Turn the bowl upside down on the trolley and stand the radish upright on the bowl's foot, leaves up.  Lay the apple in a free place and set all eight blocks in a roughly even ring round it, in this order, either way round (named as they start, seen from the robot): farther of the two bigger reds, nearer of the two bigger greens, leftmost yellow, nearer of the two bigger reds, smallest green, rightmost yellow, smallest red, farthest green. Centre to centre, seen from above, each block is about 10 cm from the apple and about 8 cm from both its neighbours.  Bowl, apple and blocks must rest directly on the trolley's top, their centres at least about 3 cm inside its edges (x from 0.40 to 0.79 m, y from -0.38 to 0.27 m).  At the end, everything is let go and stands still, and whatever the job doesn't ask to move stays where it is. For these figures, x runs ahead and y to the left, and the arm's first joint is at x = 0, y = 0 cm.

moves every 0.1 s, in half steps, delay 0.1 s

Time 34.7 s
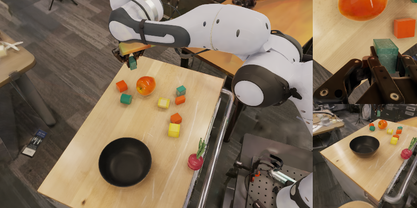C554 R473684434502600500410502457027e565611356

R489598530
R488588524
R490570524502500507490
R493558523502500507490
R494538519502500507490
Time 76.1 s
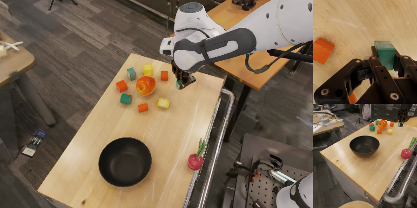C554 R523693416499600502552502415024e595574337

R505474491
R503488490
R503490490
R503490490
R500490494
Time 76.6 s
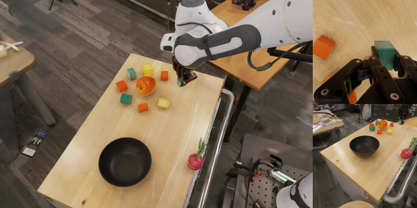C554 R523690415499600501552501415024e596573335

R499490497
R497492497
R497496497
R497498497
hold
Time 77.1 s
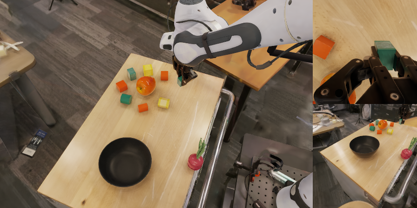C554 R523689415500600500552500415024e596573335

hold
hold
hold
hold
hold
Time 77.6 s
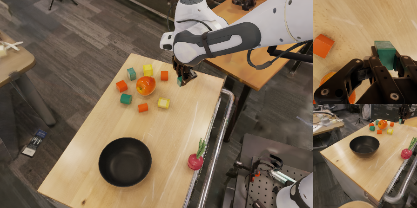C554 R523689415500600500553500415024e596573335

R475508507
R449514515
R432532523
R425554527
R444572524
R462582522499506497490
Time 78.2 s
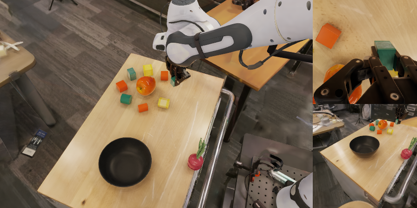C554 R515692416499600499555500416024e592576338

R477576520501506498490
R481566519504506501490
R484544518506506502490
R486526517506506502490
R489514515506504502490
